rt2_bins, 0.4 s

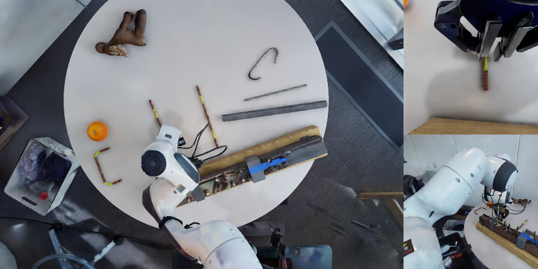R 575 362 20, -2 -1 -100, 41 -91 0, 27. Camera 757 231 1100, -13 1 -99, 1 -100 -1

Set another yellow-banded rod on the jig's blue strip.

0 128 128 128 128 127 128 180
